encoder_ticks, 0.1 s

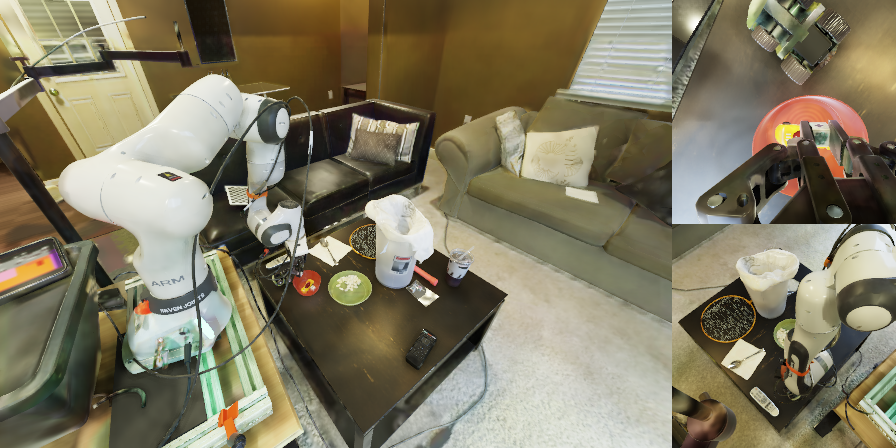R joints 39 67 4 -119 34 188 62, 344 272 82, 0 1 -100, 81 58 0, 15. Camera 87 -497 907, 40 70 -59, 86 -52 -3
2497,2814,2090,698,2438,4185,2753,15

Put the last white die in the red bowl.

2504,2892,2081,774,2444,4184,2776,0
